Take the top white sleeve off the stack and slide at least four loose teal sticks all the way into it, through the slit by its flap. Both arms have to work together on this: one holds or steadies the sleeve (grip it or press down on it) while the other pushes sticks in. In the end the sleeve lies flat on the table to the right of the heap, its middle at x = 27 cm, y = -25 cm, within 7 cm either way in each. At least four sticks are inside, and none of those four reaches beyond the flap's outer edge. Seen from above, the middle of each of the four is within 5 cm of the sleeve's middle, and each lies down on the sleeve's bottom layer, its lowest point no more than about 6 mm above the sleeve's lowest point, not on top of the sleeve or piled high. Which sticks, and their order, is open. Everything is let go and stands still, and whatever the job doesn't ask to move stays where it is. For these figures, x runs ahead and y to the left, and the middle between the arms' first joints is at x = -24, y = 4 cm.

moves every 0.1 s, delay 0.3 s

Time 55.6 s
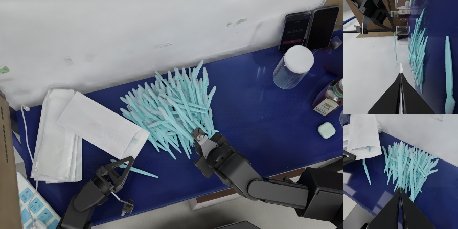C573 R513775316453572551571497570003e610754281 L470782307572499569501600501001e407750211

R500503482498493501497
R500503487498496501497
R500506488498495500497
R499508489498493499497
R500509490497493498497
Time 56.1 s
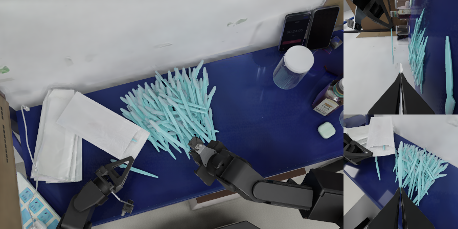C573 R510774310444571543561500579003e612753280 L470782307572499569501600501001e407750211

R499508493498493498497
R499508496499494498497
R501505499499496498497
R502503501
R504502502
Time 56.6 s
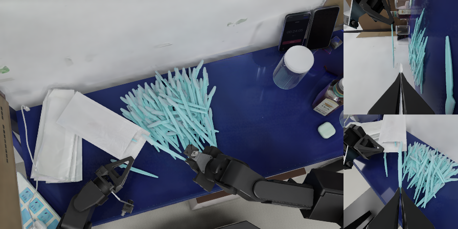C573 R507776304439572533550502586003e612752281 L470782307572499569501600501001e407750211

R504503501
R504503500
R503502500
R502502500
hold
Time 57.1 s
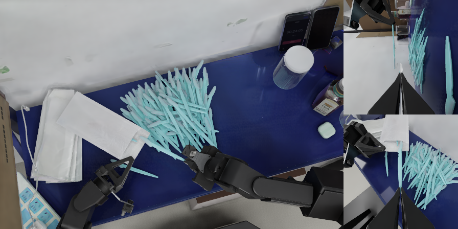C573 R507776304439573531548502588003e612752281 L470782307572499569501600501001e407750211

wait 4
R498503498501501498497
R496507497501502497497
R493506497500501498497
R490505498499500499497
R479502504499499498497
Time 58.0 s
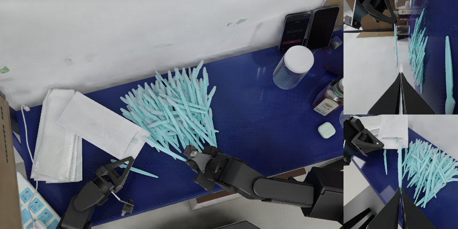C573 R508778304442575532549501587003e612751282 L470782307572499569501600501001e407750211

R469501511498499498497
R467498513496500494497
R474499510493500489497
R475499509493500488497
R475500509493500488498
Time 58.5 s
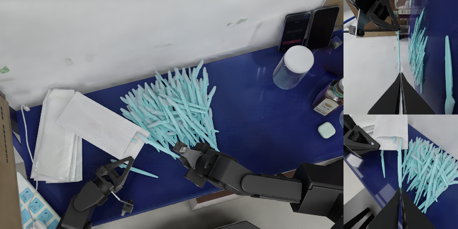C573 R503780308447579531550500587003e605751285 L470782307572499569501600501001e407750211

R474501507492499488498
R475501508492500487497 L502499499
R476500509496500493497e466475520 L502499499
R476500508e476477516 L503497499
R484499507 L503498500
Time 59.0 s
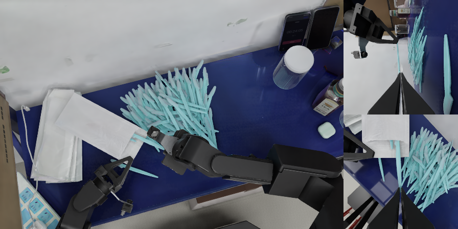C573 R494780313468593519551500586003e588746295 L469783308571500570500600500001e407749211

R484499505 L504498499
R484498506 L506498498
R484497506e486484509 L507497497
R485496506e486481510 L509497497500503499500
R487494508503500500498 L511496496501504499500
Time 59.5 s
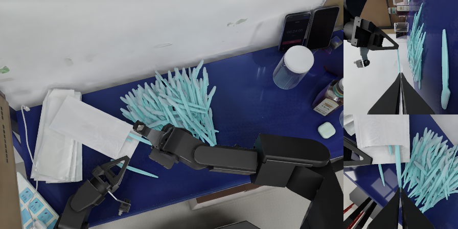C573 R488781315472595516549500587003e579738301 L467783308570501571499600500001e406749211

R486496507 L513497496501504499500
R487496507 L513497496501504499500
R489495506e490493503 L514496495501504499500
R490494505e492493503 L515496495501505499500
R491493506 L516495495501505499500
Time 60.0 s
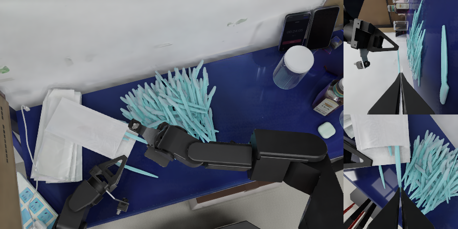C573 R486782316473595515549501587003e576734303 L465783309569501572499600499001e406749211

R491494505 L516496495501505498500
R491494505 L516496495501504498500
R491494505 L516496495501504499500
R491494504 L516496495501504499500
R491494504 L516496495501504499500
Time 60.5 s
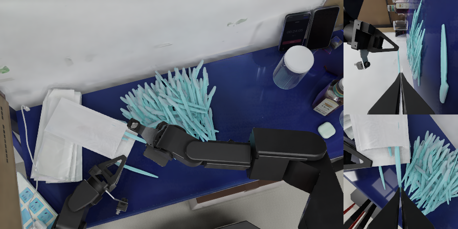C573 R485782317472595515549501587003e576733304 L465783309569502572499600499001e406748211

R491494504 L515496495501505499500
R494494503497499504498 L515496495501505499500
R497494502492498507498 L515496495501504499500
R501494504491498508498 L515496496501504498500
R507499501490498507498 L509501498
R506502501493500504498e511498500 L501505501
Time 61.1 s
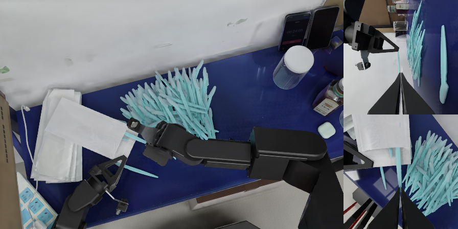C573 R484781316470595511548506588003e576733304 L466783308570501571499600499001e406748211

R505503500493500504498e510499500 L498505500
R506502497491497505498 L497503501
R505500502494500503498 L497501501
R504501505498502501498 L497501501
L497501501
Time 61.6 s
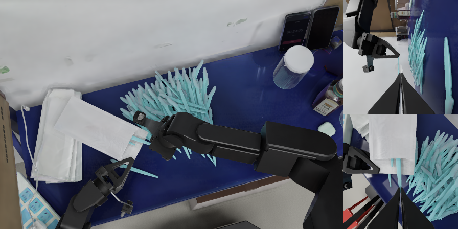C573 R486780316460591494542524588002e582732304 L470782307573499568501600500001e407749211

R498501498 L497501501
R498501498 L497501501
R498501498 L498501501
R498500497 L498501501
R498501497
R498500497
R499500498
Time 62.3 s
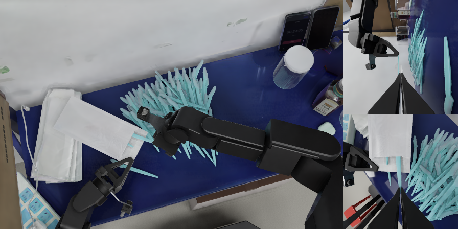C573 R487780318458590492542527587002e583732303 L470782307573499569501600500001e407749211

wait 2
R495500500500502500498
R492500502
R488500500499501500498
R486500500499502500498 L502498500
R486499500 L503497499
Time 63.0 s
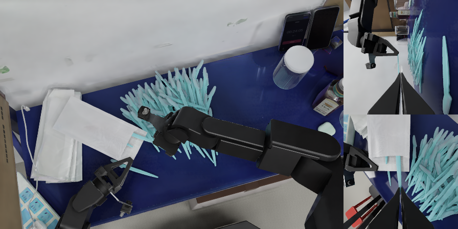C573 R487780318458590492544528586002e583733303 L469782307573500569500600500001e407749211

R487498501500501500498 L504497498
R487498501500502500498 L505497498
R489498500 L504497498
R492497500e493493504 L504497498
R495498501e496492504 L502498499
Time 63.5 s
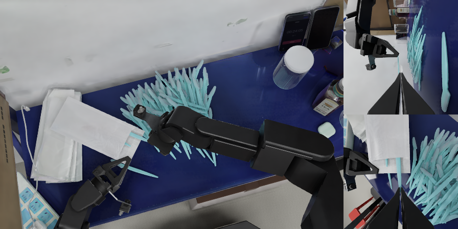C573 R484781318459591492547529583002e580733303 L468783308571501570500600499001e407749211

R498498501
R499498502
R499498502
R499498502
R499499501
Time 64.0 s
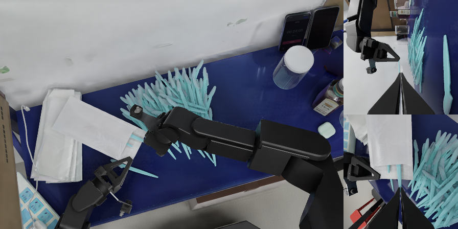C573 R482781318458590492547530583002e578733304 L469782307572500569500600500001e407749211

hold
R498499499
hold
hold
hold
hold
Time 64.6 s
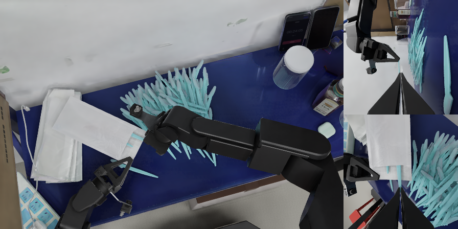C573 R482780319458591493548529583002e577732304 L469782307572500569500600500001e407749211

hold
R487500507
R475499514
R474499514
R483500511
R493501509
R496500507
